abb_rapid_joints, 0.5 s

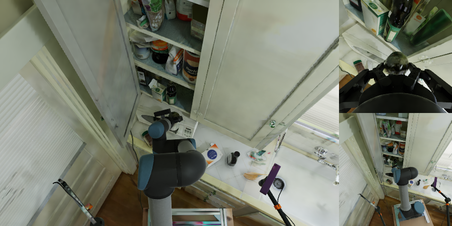R joints -176 -55 115 -186 -111 -13, 654 87 463, 57 -33 -75, 3 -91 42, 76. Camera 50 111 1729, 45 0 -89, 0 -100 0
MoveAbsJ [-176.3,-54.8,114.6,-186.0,-111.3,-13.0], vmax, fine, tool0;
g_MoveTo 76.2;

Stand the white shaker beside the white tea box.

MoveAbsJ [-172.8,-38.5,128.1,-209.2,-120.6,1.5], vmax, fine, tool0;
g_MoveTo 40.4;
